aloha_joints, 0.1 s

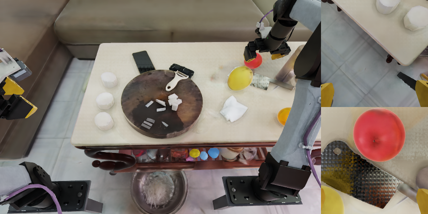R joints -14 129 118 -63 3 -16, 484 -445 100, 24 -12 -96, 0 -99 12, 92. L joints 34 74 65 -75 28 78, 225 370 173, 34 -34 -88, -71 -70 0, 85. Camera -77 -4 549, 58 -2 -82, -3 -100 1
[0.598, 1.291, 1.130, -1.312, 0.487, 1.364, 0.92, -0.250, 2.260, 2.058, -1.101, 0.058, -0.277, 0.99]

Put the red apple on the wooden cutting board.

[0.598, 1.291, 1.130, -1.312, 0.487, 1.364, 0.92, -0.254, 2.265, 2.104, -0.999, 0.046, -0.293, 1.00]
